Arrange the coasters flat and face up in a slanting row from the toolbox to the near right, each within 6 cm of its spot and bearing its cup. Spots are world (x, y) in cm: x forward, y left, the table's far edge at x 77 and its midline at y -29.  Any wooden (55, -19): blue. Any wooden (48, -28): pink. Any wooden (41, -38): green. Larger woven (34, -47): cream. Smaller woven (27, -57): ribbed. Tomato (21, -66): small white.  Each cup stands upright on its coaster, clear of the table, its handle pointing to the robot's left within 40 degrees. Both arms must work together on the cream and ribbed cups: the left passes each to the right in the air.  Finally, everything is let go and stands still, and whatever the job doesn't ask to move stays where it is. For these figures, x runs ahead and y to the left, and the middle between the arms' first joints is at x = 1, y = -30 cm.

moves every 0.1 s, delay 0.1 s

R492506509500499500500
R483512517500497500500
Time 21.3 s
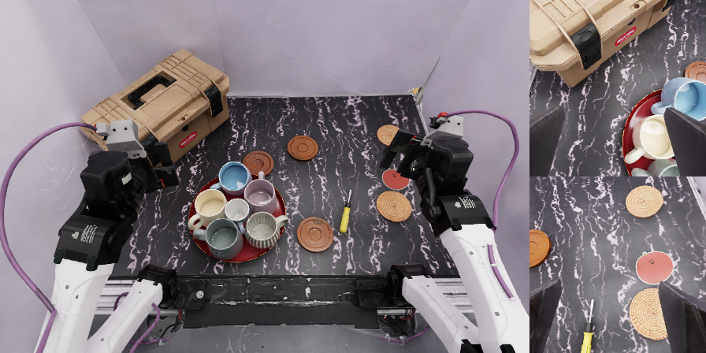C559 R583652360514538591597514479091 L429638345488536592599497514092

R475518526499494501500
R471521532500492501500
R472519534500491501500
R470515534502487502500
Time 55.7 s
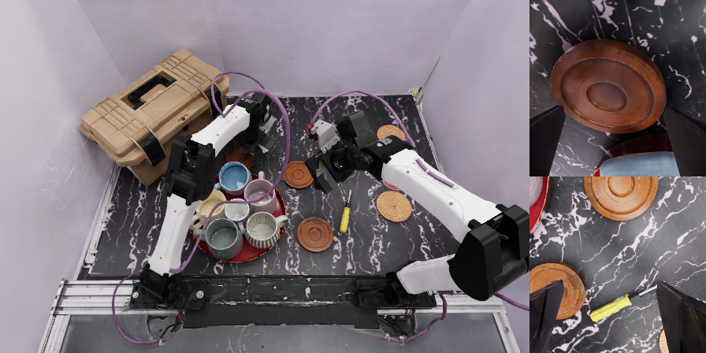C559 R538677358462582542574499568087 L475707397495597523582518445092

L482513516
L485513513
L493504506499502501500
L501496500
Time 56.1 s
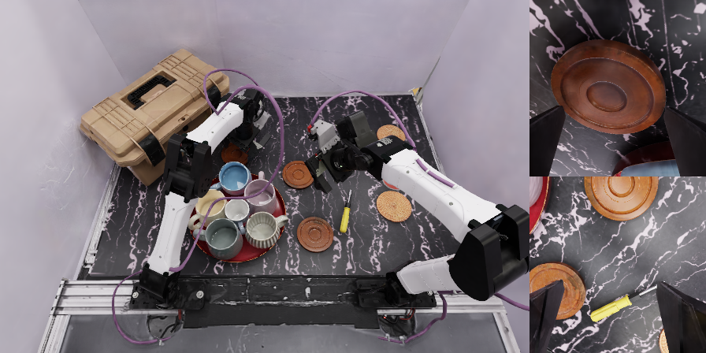C559 R538677358462582542574499568087 L470707401495597524582518445092

L504496498
L502498498
L501501499
L501503499
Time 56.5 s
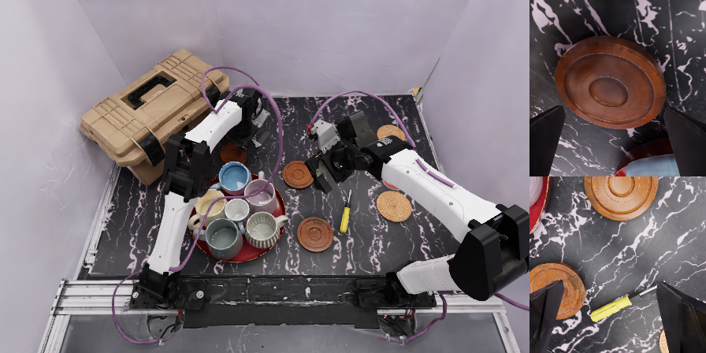C559 R538677358462582542574500568087 L470706401495597524582518445092

L501503499
L502503499
L502503500
L502504500
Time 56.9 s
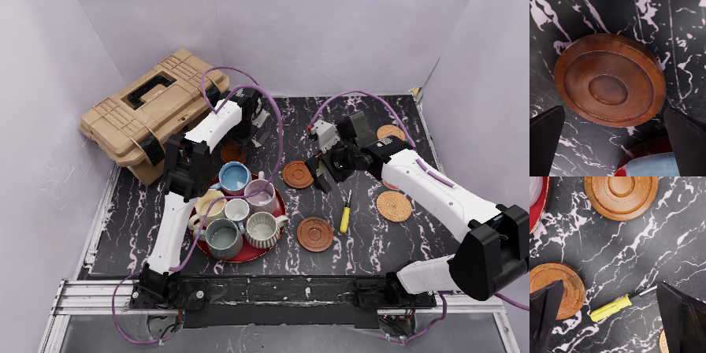C559 R538677358462582542574500568087 L470705401494597524581518445092

L502504500
L501506499
L500506499
L500505499
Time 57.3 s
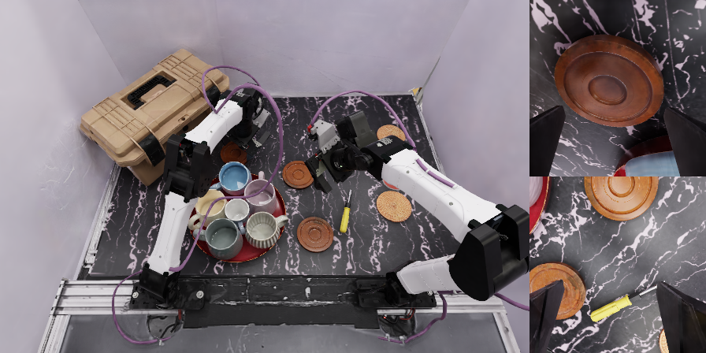C559 R538677358462582542574500568087 L471706401494597523581518444092

L499503500
hold
hold
hold
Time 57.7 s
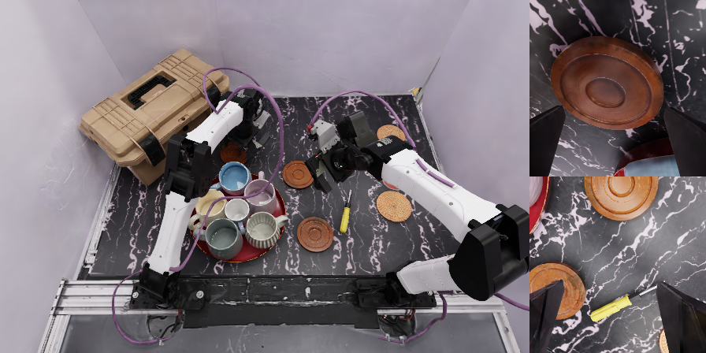C559 R538677358462582542574500568087 L471706401494597523581518444092

L499491500500499499500
L499482499499497499500
L498480494498490497500
L496483489496482496500
L493493482493476494500
L493495480493472493500
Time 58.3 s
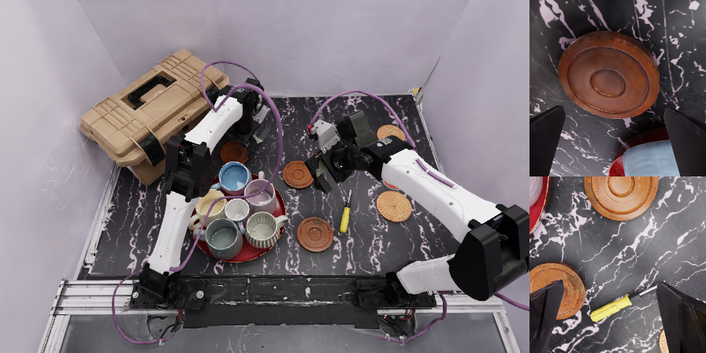C559 R538677358462582542574500568087 L472701399495598521585515450092

L492498482494470492500
L491498483495469492500
L491500482495468492500
L493495484498470491500
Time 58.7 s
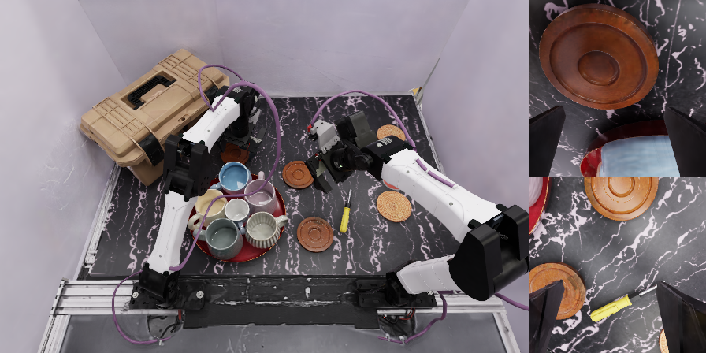C559 R538677358462582542574500568087 L469706393495599510596508475092

L497488491501476492500
L499485498505481493500
L501486504506486494500
L500492502505488495500
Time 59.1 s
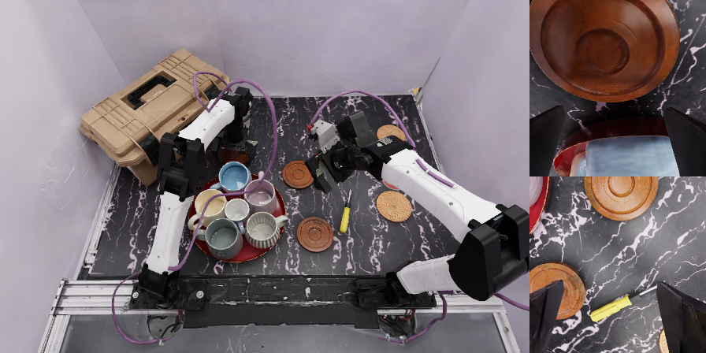C559 R538677358462582542574500568087 L469707390496600508599505488092

L499494502504489495500
L498495502504490495500
L498491504505491496500
L498487505505493496500
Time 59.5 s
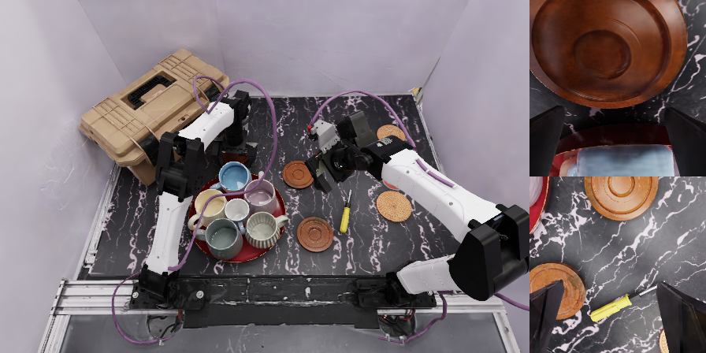C559 R538677358462582542574500568087 L469710389497600507600503494092

L499484506506494497500
L499483505505495497500
L498483504505495497500
L498483503504495497500
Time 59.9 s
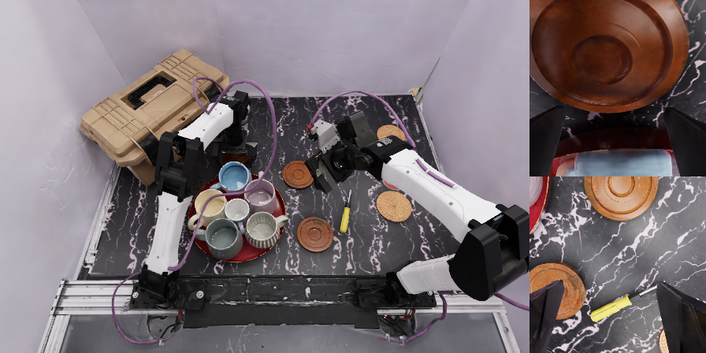C559 R538677358462582542574500568087 L469710390498600508600502496092

L498484503504496498500
L498489503503497498500
L499497501
L500504499
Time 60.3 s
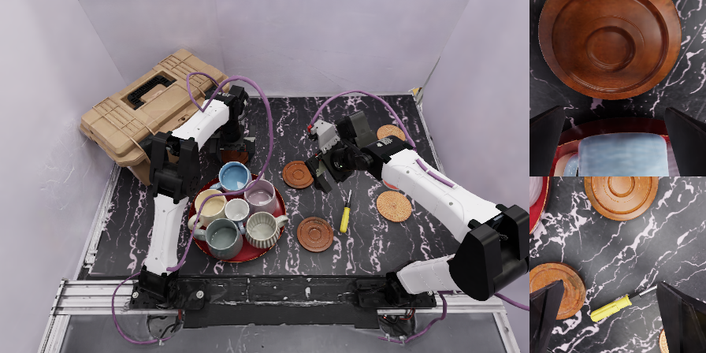C559 R538677358462582542574500568087 L468705391500599513600500500092

L500506498
L500506499
L500506499
L500505499
L500505499
L500505499
L500505499
L500505499
L499514498
L499522498
L500527501
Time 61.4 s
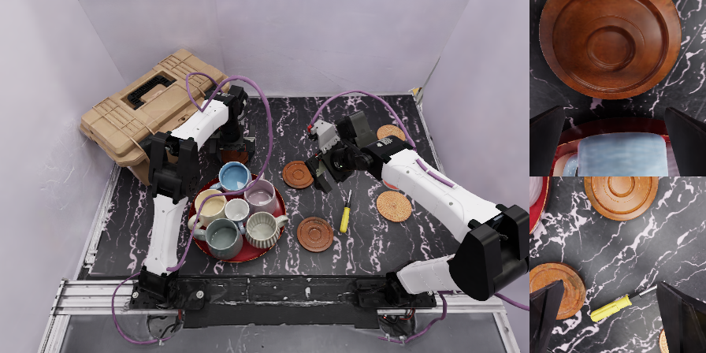C559 R538677358462582542574500568087 L468707390500599512600500500092

L501524507
L503515516503501500500
L504507520505501500500
L509500525509502500500
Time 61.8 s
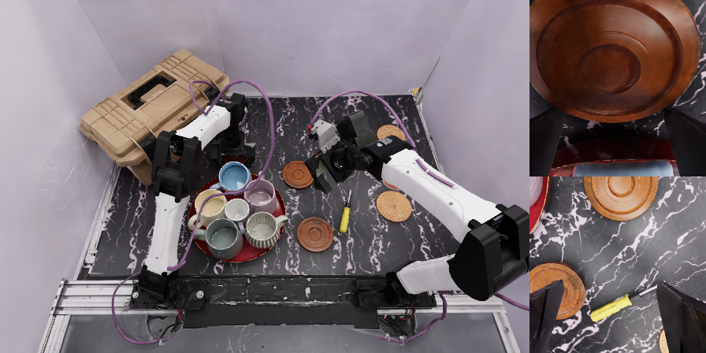C559 R538677358462582542574500568087 L469712392500599511600499500092

L513500529511503500500
L515500532513504500500
L514499536515504501500
L514499536516504501500
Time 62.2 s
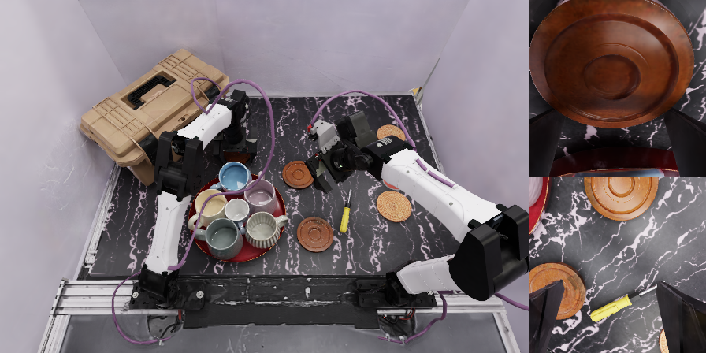C559 R538677358462582542574500568087 L470712397501598517600499500092

L514499536517504501500
L513499535516504501500
L512499534515504500500
L509500527512503501500
